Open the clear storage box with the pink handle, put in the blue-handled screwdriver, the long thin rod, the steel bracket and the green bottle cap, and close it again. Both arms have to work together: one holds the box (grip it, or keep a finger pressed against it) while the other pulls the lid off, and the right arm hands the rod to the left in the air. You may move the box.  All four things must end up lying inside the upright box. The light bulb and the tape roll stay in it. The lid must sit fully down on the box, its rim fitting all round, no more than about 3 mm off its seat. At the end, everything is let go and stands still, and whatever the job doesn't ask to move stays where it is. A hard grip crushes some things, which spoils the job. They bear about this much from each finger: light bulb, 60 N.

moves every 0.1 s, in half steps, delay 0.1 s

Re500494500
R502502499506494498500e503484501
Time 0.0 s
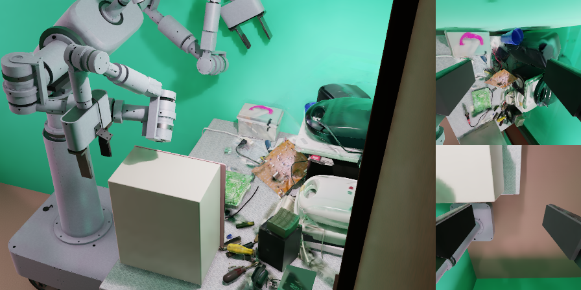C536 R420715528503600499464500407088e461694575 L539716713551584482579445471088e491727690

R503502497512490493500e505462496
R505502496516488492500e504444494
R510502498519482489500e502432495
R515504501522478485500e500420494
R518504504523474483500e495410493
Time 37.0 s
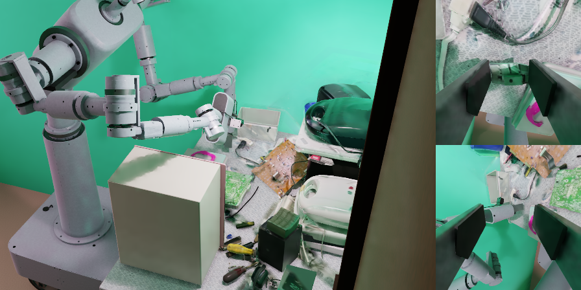C536 R510755634527564572478576440060e442672511 L510808683499600500496500400046e434764701

L520406508499486498500
L536430516499470498500
L558462536499444498500
L581490551499424498500e568490504
L591500562500412500500e580488513
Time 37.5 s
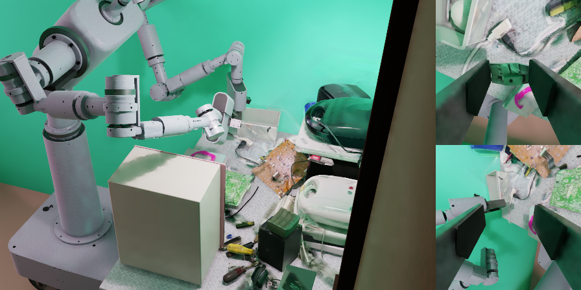C536 R510755634527564572478576440060e442672511 L519789689500600499528499404046e447758695

L598500568500404500500
L593500566500408500500
L588500563500414500500
L571510548500432500500e559486521
L554522535500450500500e541498525
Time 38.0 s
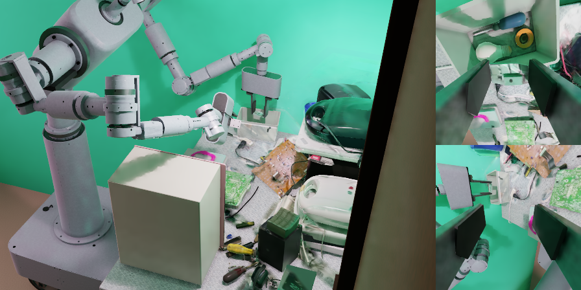C536 R510755634527564572478576440060e442672511 L543790706500600500591500458046e466753697

L527554522500474500500
L507582506500494500500
L497576503
L496562501
L496542501
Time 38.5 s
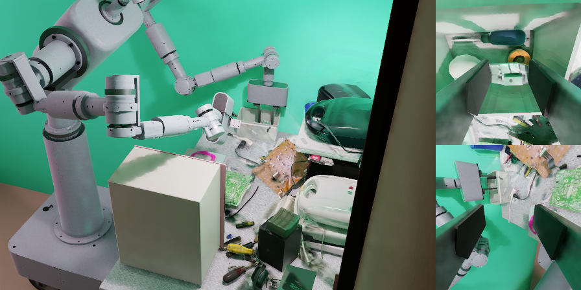C536 R510755634527564572478576440060e442672511 L549806710501600500597499475046e467756701

L496530501
L500516500501500502514
L498506501501500502509
hold
hold
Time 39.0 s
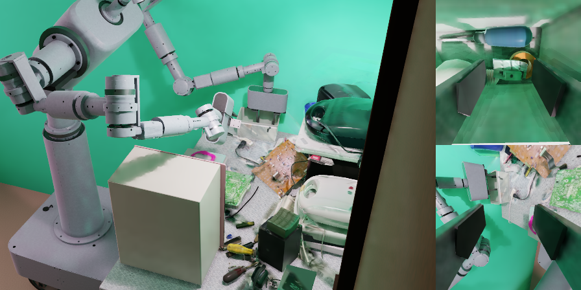C536 R510755634527564572478576440060e442672511 L548812710500600500597500475056e466757702

hold
hold
hold
L500484500
L500468500
L502432499
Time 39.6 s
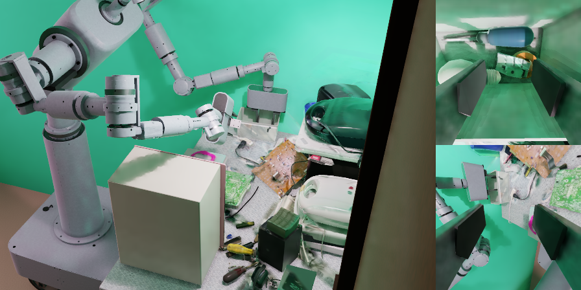C536 R510755634527564572478576440060e442672511 L548809710499600500597501475056e467756702

L504402499
L510414486502518495495
L513434472504538492495
L515466456507566489489
L519490444509586484489
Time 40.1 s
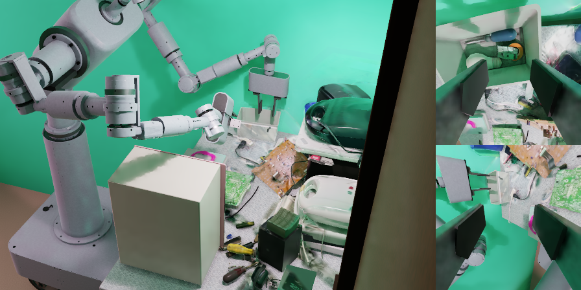C536 R510755634527564572478576440060e442672511 L550790706504600502589498454049e471753700

L516500441510592486492
L517500436511596485494
L516500441510588486500
L515500448508580488500e481504494
L515516460507564489500e477500485
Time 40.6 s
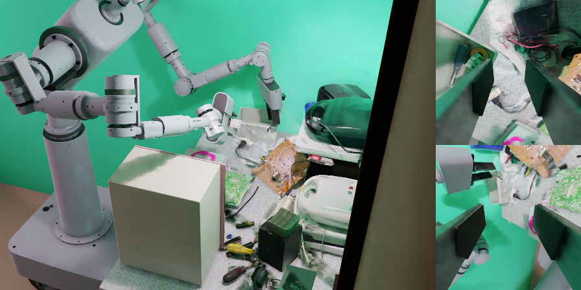C536 R510755634527564572478576440060e442672511 L556789689520598501521497402039e467757703

L513530465505546492500
L515562482503524497500
L516590492500508500500
L511572500e480498486
L507546502e484490474
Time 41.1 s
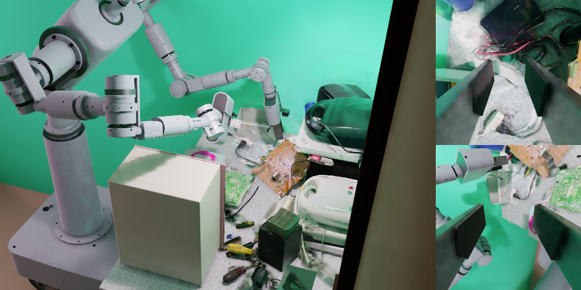C536 R510755634527564572478576440060e442672511 L561805685525597498491500400038e463760704

L499522496
L497506499
hold
hold
L502512499501498504500
L502524499500496506500
